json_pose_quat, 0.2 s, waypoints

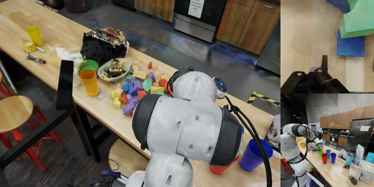R 464 92 29, 11 42 -90, 98 -22 2, 62. Camera -196 -18 871, 61 31 -73, 44 -90 -1
{"arm": {"position": [0.464, 0.092, 0.029], "rotation": [0.129, -0.760, -0.611, -0.179], "gripper": 0.062}}

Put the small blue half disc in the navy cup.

{"arm": {"position": [0.469, 0.101, 0.022], "rotation": [0.130, -0.760, -0.612, -0.178]}}
